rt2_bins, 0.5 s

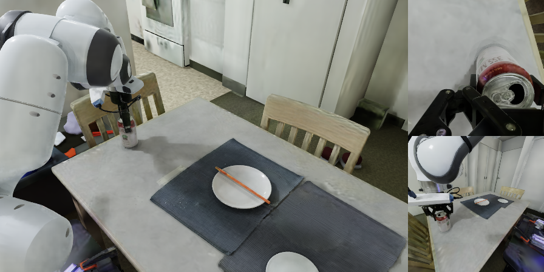R 501 482 89, 0 0 -100, 42 91 0, 65. Camera 28 -430 783, 56 57 -60, 72 -70 0

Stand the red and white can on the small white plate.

0 128 128 165 128 128 128 60
